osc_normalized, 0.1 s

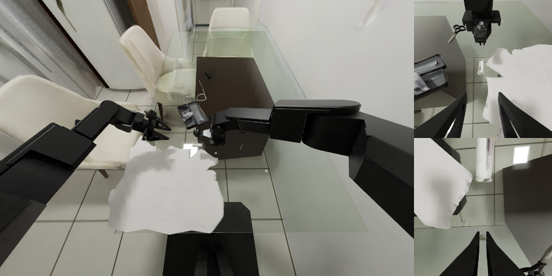R 521 -19 40, -1 0 -100, 100 -6 -1, 9. L 527 203 122, -3 -84 -54, -100 4 0, 44. Base. Camera 220 25 609, 51 0 -86, 1 -100 0

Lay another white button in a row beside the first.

[0.022, -0.003, -0.019, -0.004, -0.009, -0.004, 0.89, 0.000, 0.000, 0.000, 0.000, 0.000, 0.000, 0.11, 0.000, 0.000, 0.000]
